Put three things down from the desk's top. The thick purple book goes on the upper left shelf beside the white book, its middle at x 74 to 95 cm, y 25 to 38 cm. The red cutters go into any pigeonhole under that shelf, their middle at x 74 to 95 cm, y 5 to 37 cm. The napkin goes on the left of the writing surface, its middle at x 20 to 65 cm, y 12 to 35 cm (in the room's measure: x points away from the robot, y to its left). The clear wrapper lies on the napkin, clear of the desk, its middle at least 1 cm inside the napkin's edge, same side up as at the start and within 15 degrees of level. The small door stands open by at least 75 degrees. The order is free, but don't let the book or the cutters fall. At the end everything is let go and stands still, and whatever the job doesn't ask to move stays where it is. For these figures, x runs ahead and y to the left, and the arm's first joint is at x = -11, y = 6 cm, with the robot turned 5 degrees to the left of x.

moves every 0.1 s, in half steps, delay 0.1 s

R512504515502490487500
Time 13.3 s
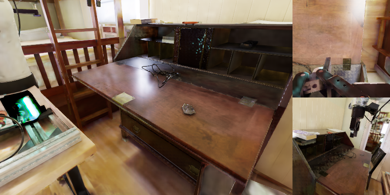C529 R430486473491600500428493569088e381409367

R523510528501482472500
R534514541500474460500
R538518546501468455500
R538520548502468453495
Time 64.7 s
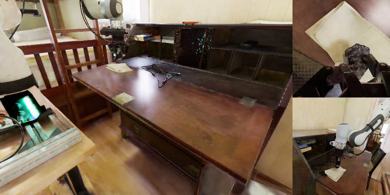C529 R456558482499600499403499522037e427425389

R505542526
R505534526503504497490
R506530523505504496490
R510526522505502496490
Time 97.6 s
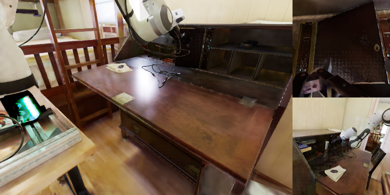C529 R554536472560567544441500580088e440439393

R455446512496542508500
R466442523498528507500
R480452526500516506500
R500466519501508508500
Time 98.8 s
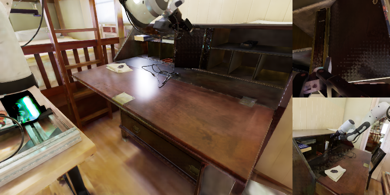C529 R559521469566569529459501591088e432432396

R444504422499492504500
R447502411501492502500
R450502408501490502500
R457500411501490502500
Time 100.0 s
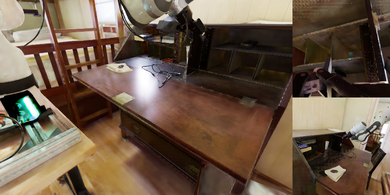C529 R559521430565570529460499592088e431424372

R422472501499490498500
R425472499499490498500
R430474493499490498500
R436476493499492496500
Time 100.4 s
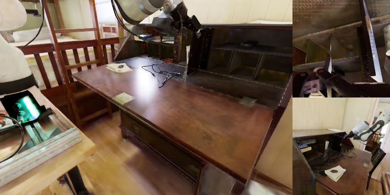C529 R553518428565570530459498591088e426421370

R442480493497492497500
R449484499497492497500
R450484503499492496500
R454486502499492496500
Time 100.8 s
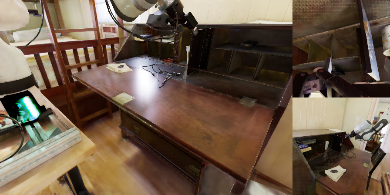C529 R548516426565570529459499591088e422418368

R456486503499492498500
R459486504499492498500
R465488504499492496500
R470494505499494496500
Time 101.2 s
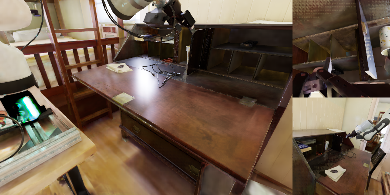C529 R546514425564570530459499591088e420417366

R472496510499494496500
R475494513499492496500
R478492514499492496500
R478492514499492496500
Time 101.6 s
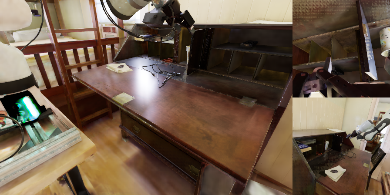C529 R545514424564571530459499591088e418416366

R481494511499494496500
R487496505
R492498501
R498498501
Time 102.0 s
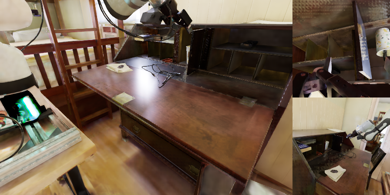C529 R542514426564570531456500590088e417416366

hold
R504500501
R504500501
R505500502
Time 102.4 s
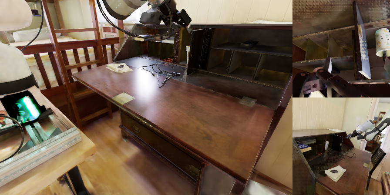C529 R542514425565570531456501590088e416416367

R503500503
R503500503
R503502503
hold
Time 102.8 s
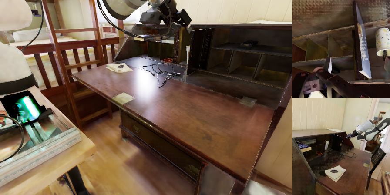C529 R542513426565570531456501590088e416416367

hold
hold
hold
hold
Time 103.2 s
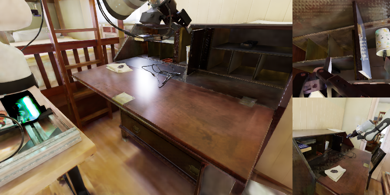C529 R542514426565570531456501590088e417416367

hold
hold
hold
hold
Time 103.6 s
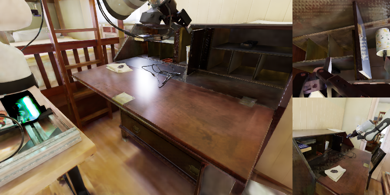C529 R542514426565570531456501590088e417416367

hold
hold
hold
hold
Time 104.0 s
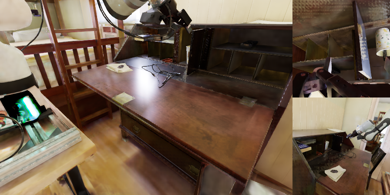C529 R542514426565570531456501590088e417416367

done
